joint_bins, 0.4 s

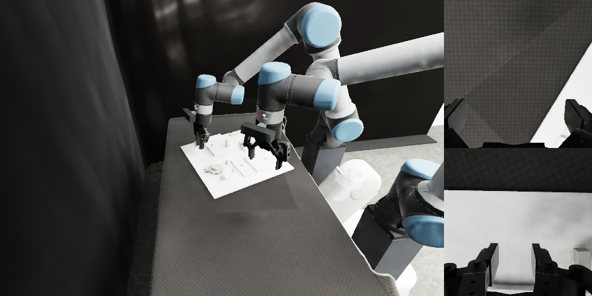R joints -193 -64 105 -138 -84 -31, 634 -229 66, 15 8 -99, 33 -94 -3, 30. L joints -213 -92 113 -111 -90 -78, 449 119 207, 0 0 -100, 71 -70 0, 85. Camera 672 709 696, -12 -81 -57, -99 15 -1

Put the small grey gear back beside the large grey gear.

157 135 112 152 115 157 91 128 128 128 128 128 128 254
